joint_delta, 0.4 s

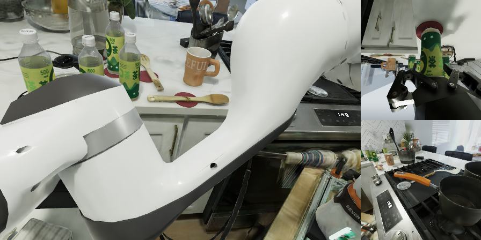R joints 40 43 24 -74 -73 89 118, 580 461 113, 64 -56 -53, 66 75 0, 88. Camera 210 625 461, 44 -64 -63, -74 -66 15

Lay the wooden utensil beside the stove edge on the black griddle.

R524499506520508470494501
